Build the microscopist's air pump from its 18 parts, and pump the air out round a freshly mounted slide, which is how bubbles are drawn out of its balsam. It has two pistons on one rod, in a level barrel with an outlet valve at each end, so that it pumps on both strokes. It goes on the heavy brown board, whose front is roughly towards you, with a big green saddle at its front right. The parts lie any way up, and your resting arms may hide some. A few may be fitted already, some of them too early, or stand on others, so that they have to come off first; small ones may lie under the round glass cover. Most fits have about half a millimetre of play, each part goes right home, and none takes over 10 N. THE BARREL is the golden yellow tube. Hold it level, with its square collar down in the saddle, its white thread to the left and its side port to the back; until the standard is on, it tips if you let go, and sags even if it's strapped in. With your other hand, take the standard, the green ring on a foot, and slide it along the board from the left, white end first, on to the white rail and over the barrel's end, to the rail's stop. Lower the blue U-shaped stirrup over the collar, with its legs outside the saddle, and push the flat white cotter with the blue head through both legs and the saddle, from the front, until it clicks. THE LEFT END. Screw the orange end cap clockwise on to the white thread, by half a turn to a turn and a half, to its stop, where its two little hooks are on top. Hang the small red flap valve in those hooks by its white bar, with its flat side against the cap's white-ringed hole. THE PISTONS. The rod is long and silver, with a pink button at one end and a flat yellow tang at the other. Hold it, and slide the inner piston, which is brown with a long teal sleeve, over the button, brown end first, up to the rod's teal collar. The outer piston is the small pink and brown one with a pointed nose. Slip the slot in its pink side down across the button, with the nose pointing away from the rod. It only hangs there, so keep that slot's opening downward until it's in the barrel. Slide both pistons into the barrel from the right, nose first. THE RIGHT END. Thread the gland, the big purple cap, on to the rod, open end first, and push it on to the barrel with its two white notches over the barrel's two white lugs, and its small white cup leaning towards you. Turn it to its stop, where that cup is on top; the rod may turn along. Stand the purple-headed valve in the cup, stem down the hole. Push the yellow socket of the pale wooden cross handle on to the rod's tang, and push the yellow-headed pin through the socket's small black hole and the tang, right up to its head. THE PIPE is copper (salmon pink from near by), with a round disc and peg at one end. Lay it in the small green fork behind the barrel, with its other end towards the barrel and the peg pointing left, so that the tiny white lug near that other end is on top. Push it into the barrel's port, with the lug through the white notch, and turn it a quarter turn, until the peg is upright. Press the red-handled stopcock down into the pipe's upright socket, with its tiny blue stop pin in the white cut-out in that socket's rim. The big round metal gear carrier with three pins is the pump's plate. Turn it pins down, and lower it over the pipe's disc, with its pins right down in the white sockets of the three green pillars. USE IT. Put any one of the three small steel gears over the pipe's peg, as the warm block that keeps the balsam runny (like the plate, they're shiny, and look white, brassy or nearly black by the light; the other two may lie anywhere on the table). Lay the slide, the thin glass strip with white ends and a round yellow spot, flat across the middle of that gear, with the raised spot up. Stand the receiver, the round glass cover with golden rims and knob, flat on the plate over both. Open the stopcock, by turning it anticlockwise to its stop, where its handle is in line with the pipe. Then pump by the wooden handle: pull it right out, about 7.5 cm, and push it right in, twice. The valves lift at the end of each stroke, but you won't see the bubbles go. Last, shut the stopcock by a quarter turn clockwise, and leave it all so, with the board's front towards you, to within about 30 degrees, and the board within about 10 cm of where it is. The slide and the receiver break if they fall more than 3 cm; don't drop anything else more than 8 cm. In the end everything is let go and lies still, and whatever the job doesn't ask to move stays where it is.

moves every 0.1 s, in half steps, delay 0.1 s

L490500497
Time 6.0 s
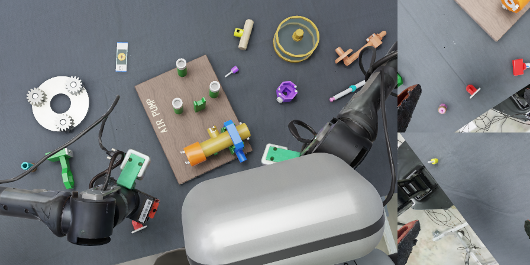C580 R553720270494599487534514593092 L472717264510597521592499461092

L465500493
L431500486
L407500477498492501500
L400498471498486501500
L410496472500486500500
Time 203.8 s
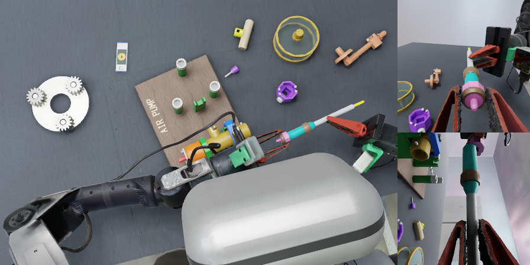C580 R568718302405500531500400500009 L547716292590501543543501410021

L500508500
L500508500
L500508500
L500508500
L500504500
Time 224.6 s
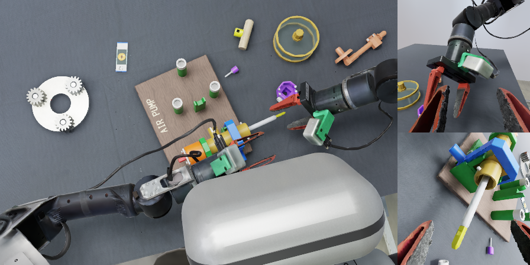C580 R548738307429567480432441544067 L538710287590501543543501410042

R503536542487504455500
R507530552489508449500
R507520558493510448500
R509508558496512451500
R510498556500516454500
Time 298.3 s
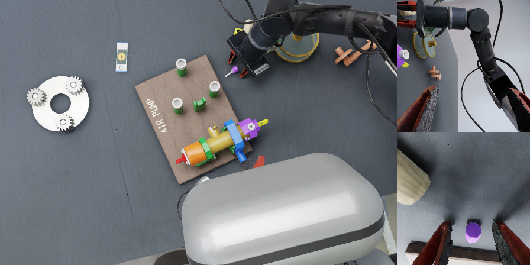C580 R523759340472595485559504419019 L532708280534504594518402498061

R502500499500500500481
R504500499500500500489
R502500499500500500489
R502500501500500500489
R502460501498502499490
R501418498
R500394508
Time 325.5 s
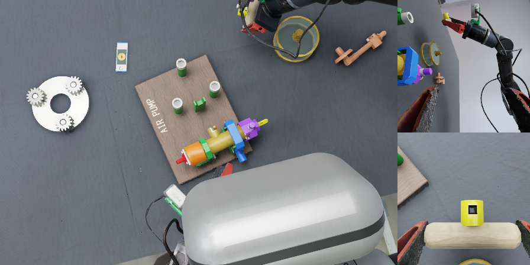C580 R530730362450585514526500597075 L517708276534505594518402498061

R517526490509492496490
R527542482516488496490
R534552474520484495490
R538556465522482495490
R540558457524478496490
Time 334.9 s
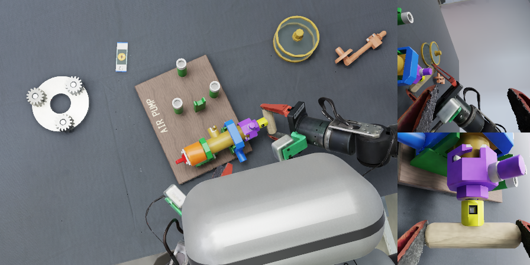C580 R540741305424557531471427562075 L517708276534505594518402498061

R468486471496490509490
R468484471496490509490
R468484471496490509490
R468484473496490509490
R468484473496490509490
R468484473497490510490
R468484473497490510490
R468484471497490510490
R468484471496490509490
R468484471496492509490
R468484473497492510490
R468484471497490510490
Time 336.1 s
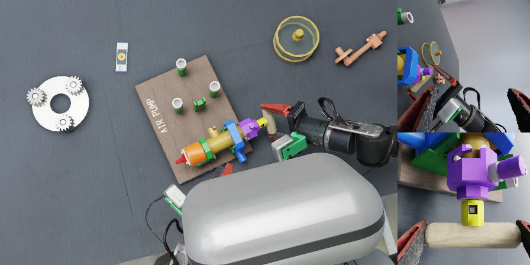C580 R540741305424557531470427562075 L517708276534505594518402498061

R469484469496490509490
R468484471495490511490
R473486476494492507490
R477488479493492504490
R480488482491494502490
R481490485493494502490
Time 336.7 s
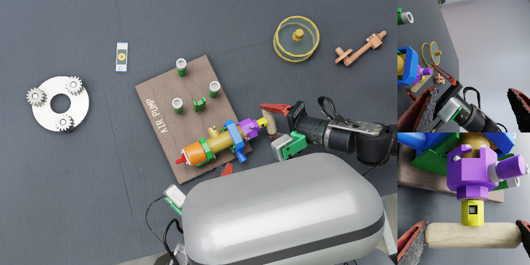C580 R540741305425559530469429564075 L517708276534505594518402498061

R485490488493496502490
R486492490494496500490
R488494491
R489494493498496501490
R491494494496498499490
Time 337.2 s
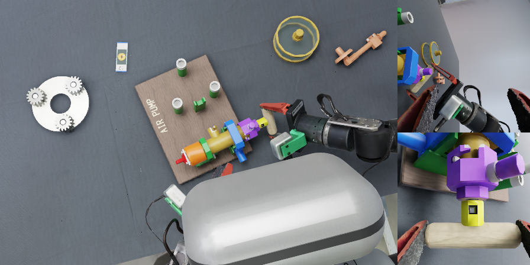C580 R540741305426562528468432566075 L517708276534505594518402498061

R493496494
R493496496
R495498497498498499490
R497498497
R499500498496498499490
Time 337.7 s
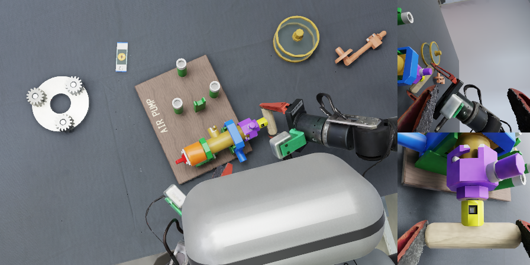C580 R540741305428564527467434568075 L517708276534505594518402498061

hold
R498500499493500496490
R498500501486500492490
R497500503484498492490
R497498503489498495490
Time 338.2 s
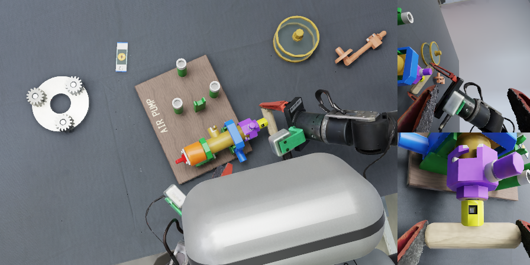C580 R541741305431569520464442574075 L517708276534505594518402498061

R497498503484500492490
R499498502476500488490
R497496503474498487490
R497496503474498489490
R497496503472500488490
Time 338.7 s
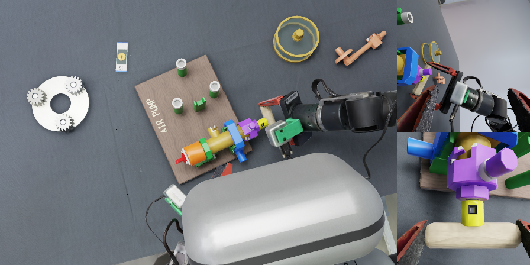C580 R541741305438578505459462583075 L517708276534505594518402498061

R497496503473500487490
R497496503473500487490
R497496505473500487490
R497496505473500487490
R497498503474498487490
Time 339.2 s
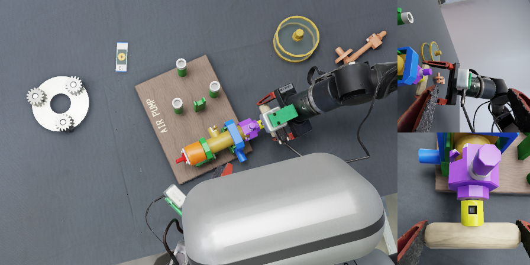C580 R541741304448584483457491590075 L517708276534505594518402498061

R497498503486498492490
R497498503
R497498503
hold
hold
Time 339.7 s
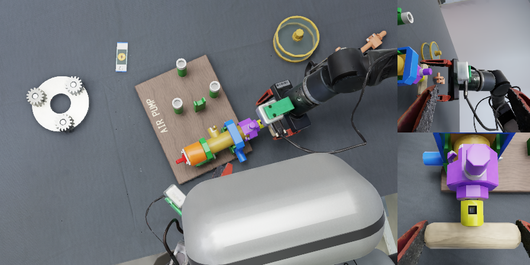C580 R541741305451584478456499590075 L517708276534505594518402498061

hold
hold
R500500500500500500514
R500500500500500500513
R500500500500500500511
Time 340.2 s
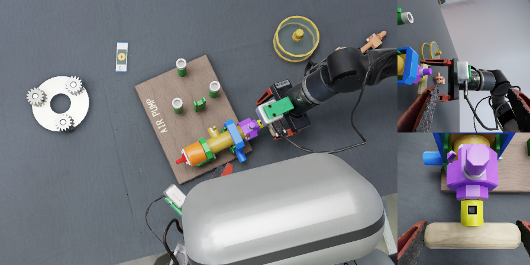C580 R541741305451584477456499590086 L517708276534505594518402498061

hold
hold
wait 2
R517476507
R532452511
R533426515
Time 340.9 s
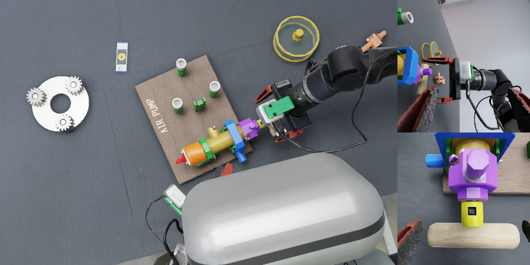C580 R542737305451584476456499590087 L517708276534505594518402498061

R527414515502504499500
R511442511
R506478508
R504498499
R503500497
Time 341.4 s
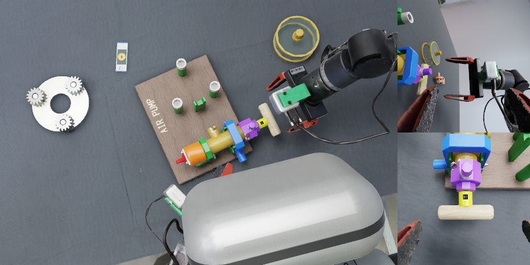C580 R545726307451584478456498590087 L517708276534505594518402498061

R503500497
R503500497
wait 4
L502502501
L502506499501502504500
L505512495501504513500
L506520493501504521500
L507528489500506525500
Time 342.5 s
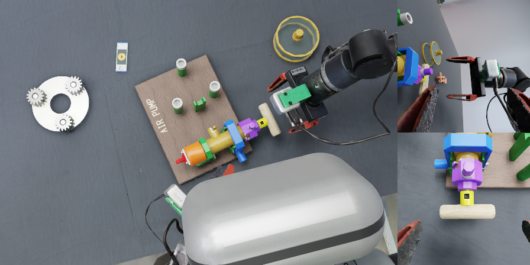C580 R546726307451584478457498590087 L518708276535506594525403496061

L510536486501508529500
L511542480500510533500
L512546478499510535500
L513548474499512537500
L513552473499516541500
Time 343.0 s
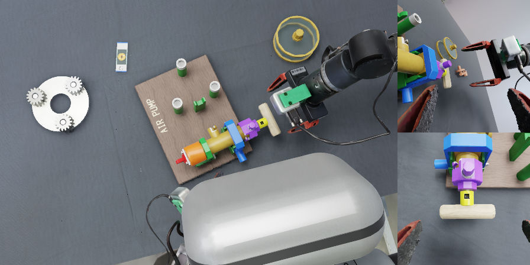C580 R546726307451584478457498590087 L521717272540515590553416490061

L514554469501518542500
L513554468501518544500
L512554464501520544500
L512552462503522542500
L513554460504522540500
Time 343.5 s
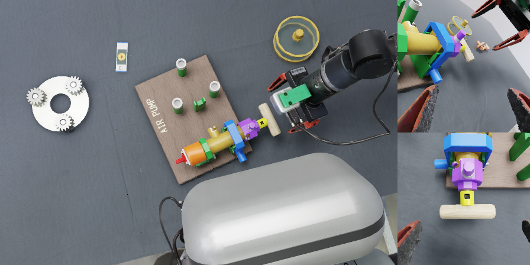C580 R546726307451584478457498590087 L524728265547528584579444475061

L511552457502524540500
L511550457502524538500
L511546459505524535500
L509544457505526535500
L509540459504524532500
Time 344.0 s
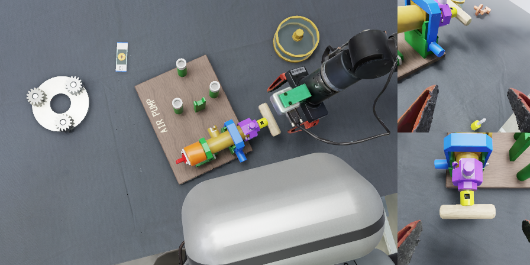C580 R546726307451584478457498590087 L527739256553540575585475453061

L508538461503522528500
L508534463502520523500
L505530466503520519500
L504526470504518518500
L502522476502514515500
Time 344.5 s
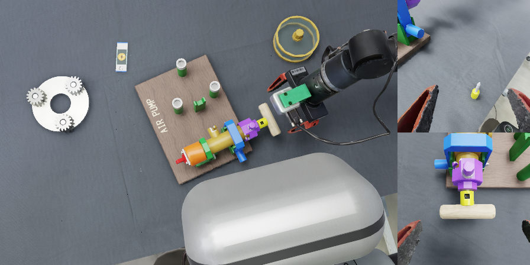C580 R546726307451584478457498590087 L529745248556548567578496438061

L503516480499508510500
L502512486498504506500
L503508490
L502506494
L501506496
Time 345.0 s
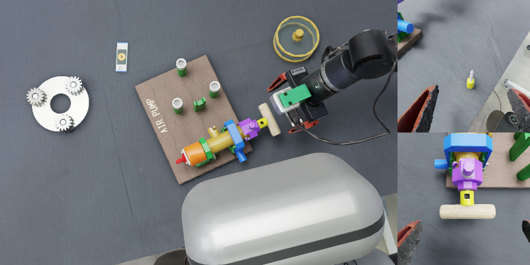C580 R546726307451584478457498590087 L529746246557550565576499435061

L501506496
L501504496
L501502496
hold
hold
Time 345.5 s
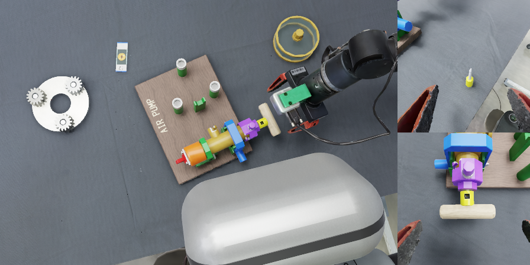C580 R546726307451584478457498590087 L529747246557550565575499434061

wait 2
L512514518
L539536550
L549536567
L534506552507500498500
L516490527
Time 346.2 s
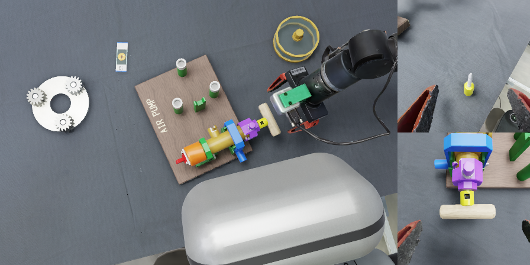C580 R546726307451584478457498590087 L536754253557552564575499434061

L504492509
L501496504
L498498506
L500498506
L499498504
hold
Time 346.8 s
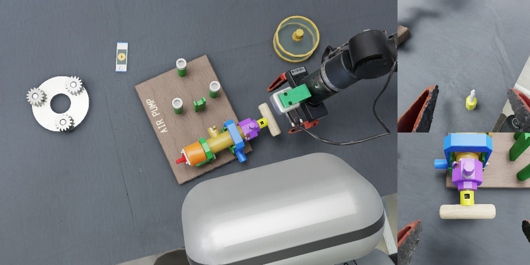C580 R546726307451584478457498590087 L536754253557551564575500434061

L499498502500498500460
L499498502500498500460
L502498501500500500460
L502498501500500500473
L502498501500500500488
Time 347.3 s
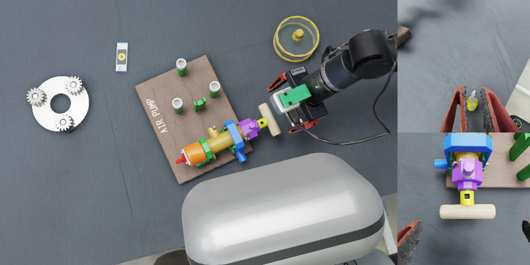C580 R546726307451584478457498590087 L536753253557551565575500434003

hold
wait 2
L498478499
L499454498
L502438499
L504438499
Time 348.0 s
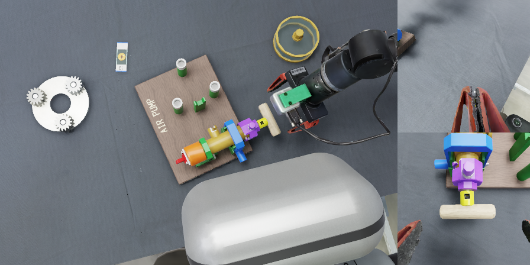C580 R546726307451584478457498590087 L535747253556552565576500435003

L506460502
L506482502
hold
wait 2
L503500497501504498498
L511500490498506493498
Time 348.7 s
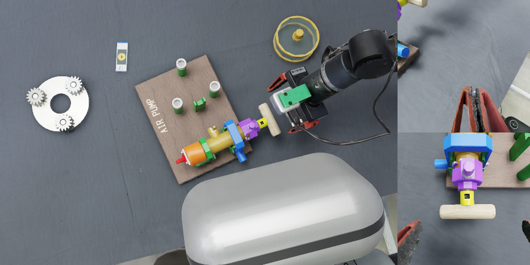C580 R546726307451584478457498590087 L536742253557551564575499434003

L521500483493510488498
L530500473487514480498
L536498464482516475498
L536498458477518471498
L538490452472520464498
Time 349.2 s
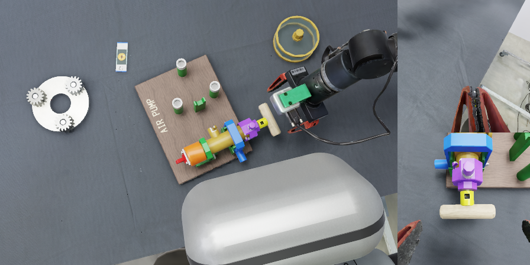C580 R546726307451584478457498590087 L546739245575544549563475426003

L534482451467520460498
L525474451461518459498
L518464455458516456498
L508454463455512453498
L498448475451508452498
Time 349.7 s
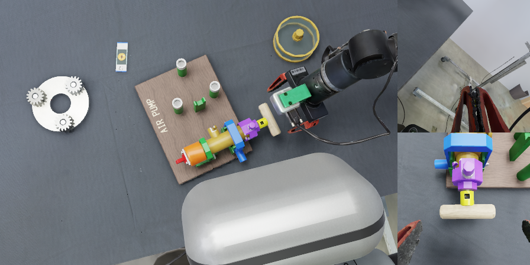C580 R546726307451584478457498590087 L554728232596519523529429436003

L488446491448506453498
L478444506446502453498
L467444524448498455498
L459450537447494457498
L454456550449492458498
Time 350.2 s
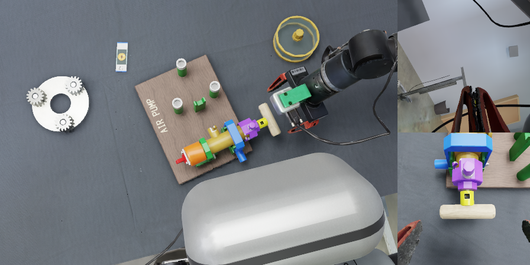C580 R546726307451584478457498590087 L549710234596483521488403478003

L450466557454490463498
L448476563457488468498
L448484563462486471498
L452492558467486475498
L458498549474488481498
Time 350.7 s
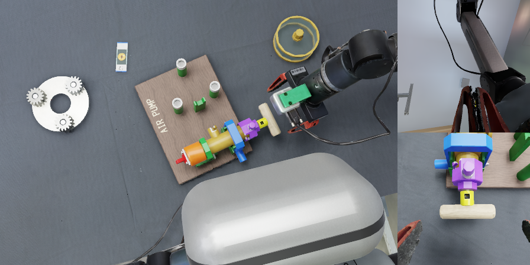C580 R546726307451584478457498590087 L537701248585465540458410511003

L470502535481492487498
L480504522489494493498
L489506510
L495508505
L497508503
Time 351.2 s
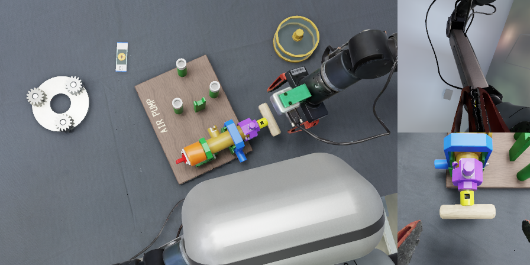C580 R546726307451584478457498590087 L534701253581463546451414516003

L497506503
L497506503
L497506503
L498504501
hold
L494500507496500499498
L481498524488494491498
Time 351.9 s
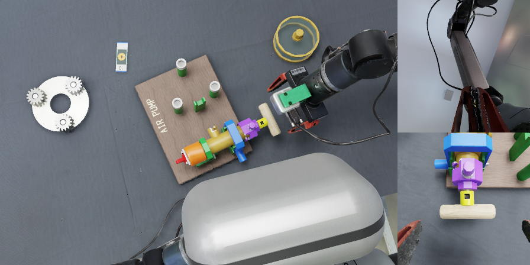C580 R546726307451584478457498590087 L533702254581464547451414517003

L461498546476488481498
L443504566465482474498
L425514581460474473498
L410528590456468472498
L401542592456464472498
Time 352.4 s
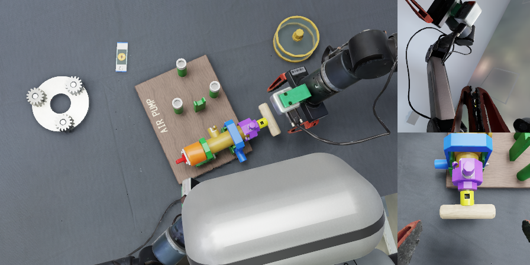C580 R546726307451584478457498590087 L517704272560466572428437530003

L397552584457462474498
L401558571460464479498
L411556555465468484498
L428546539474474489498
L455528521485484494498
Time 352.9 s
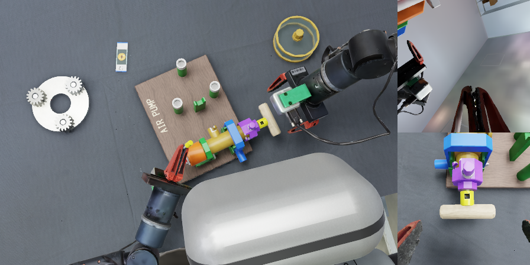C580 R546726307451584478457498590087 L494718289529487595411461522003

L483512508494494498498
hold
hold
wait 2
R478492498497498503500
R421474494495490511500
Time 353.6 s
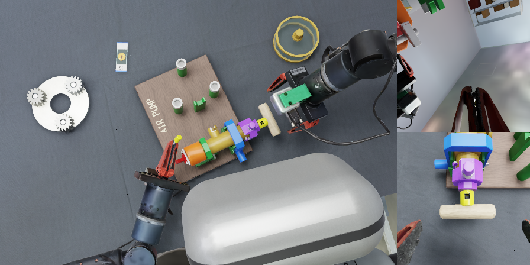C580 R545726307451584477457499590087 L492719289527489596410462521003

R352448482490482522500
R301422462488474528500
R294412441488472528500
R321418434490474522500
R380444446494480513500
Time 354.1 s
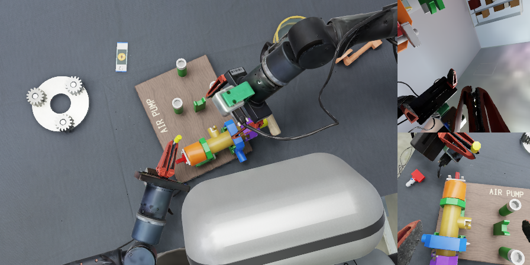C580 R506710298441570460443500582087 L492719289527489596410462521003

R443472473498490506500
R483490493
R497498503
R498498501
R498498501
hold
R494504498500500500460
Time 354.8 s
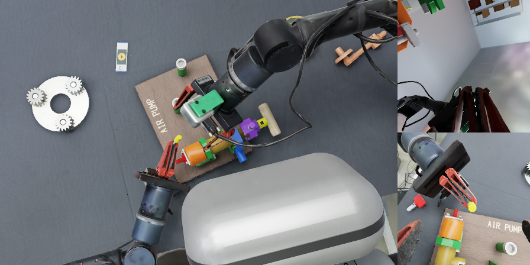C580 R499707294441568457440499580087 L492719290527489596410462521003

R491512494500500500460
R488516491498500499460
R487518486498500499475
R490514489498500499488
R490512489
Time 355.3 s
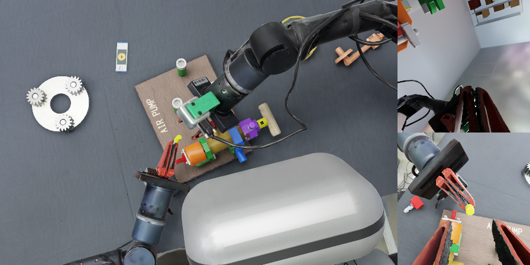C580 R497709293441568456440499580031 L492719290527489596410462521003

R490512491
R489512489
R490512489
R490510491
R492510492
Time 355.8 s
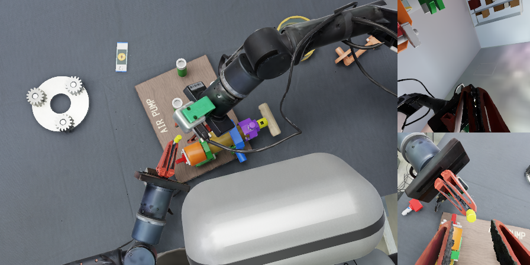C580 R495712292441568456440499580031 L492719290527489596410462521003

R493508494
R493508494
R493508494
R494508492
R494506492
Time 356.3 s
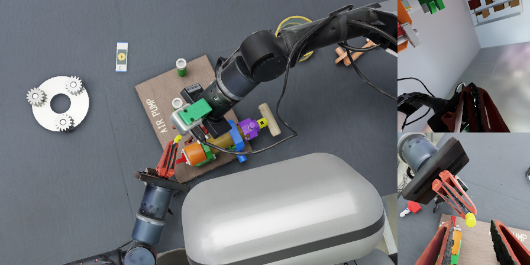C580 R494713291441568456440499580031 L492719290527489596410462521003

R493506494
R493506494
R495506495
R495506495
R495506495
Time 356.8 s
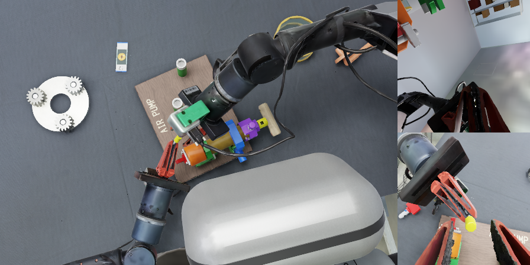C580 R493714291441568456440499580031 L492719290527489596410462521003

R495506495
R496506493
R495506495
R495506495
R495506495
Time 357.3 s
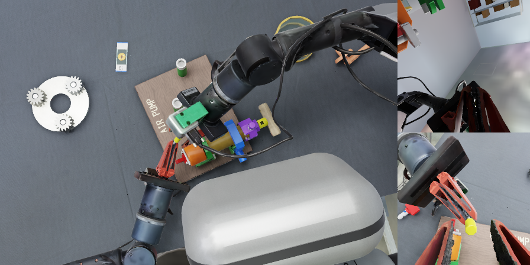C580 R492715290441568456440499580031 L492719290527489596410462521003

R495506495
R497504495
R497502495
R497502495
R499502496
